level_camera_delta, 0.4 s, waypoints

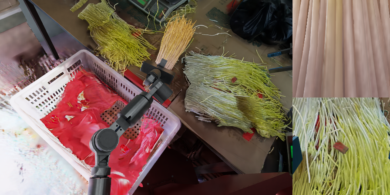R 625 543 464, -64 74 19, 21 -7 98, 74. L 179 721 518, 32 68 66, 90 0 -44, 74. Camera 760, 12 89 43, 99 -13 0

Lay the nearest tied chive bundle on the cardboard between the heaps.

R500500500500500500501 L483401466500499500500
